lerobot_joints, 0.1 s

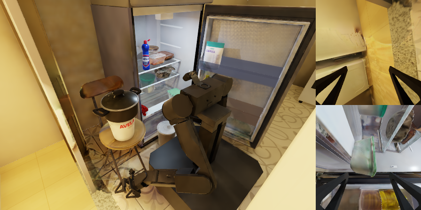R joints 2 12 28 -102 81 5 70, 390 -231 419, 76 -65 1, 0 2 100, 99. L joints -46 -9 35 102 -41 -4 -31, 40 558 298, 32 80 -50, -19 -47 -86, 99. Camera -443 701 1224, 63 -53 -56, -64 -77 0
{"right_j1.pos": 2.2, "right_j2.pos": 12.5, "right_j3.pos": 28.0, "right_j4.pos": -102.5, "right_j5.pos": 81.2, "right_j6.pos": 4.8, "right_j7.pos": 70.3, "right_grip.pos": 99, "left_j1.pos": -46.0, "left_j2.pos": -9.0, "left_j3.pos": 35.3, "left_j4.pos": 102.3, "left_j5.pos": -40.6, "left_j6.pos": -4.1, "left_j7.pos": -31.0, "left_grip.pos": 99}

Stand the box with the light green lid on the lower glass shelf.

{"right_j1.pos": 2.1, "right_j2.pos": 11.3, "right_j3.pos": 27.5, "right_j4.pos": -100.6, "right_j5.pos": 81.2, "right_j6.pos": 3.2, "right_j7.pos": 71.5, "right_grip.pos": 100, "left_j1.pos": -46.0, "left_j2.pos": -9.0, "left_j3.pos": 35.3, "left_j4.pos": 102.3, "left_j5.pos": -40.6, "left_j6.pos": -4.1, "left_j7.pos": -31.0, "left_grip.pos": 100}
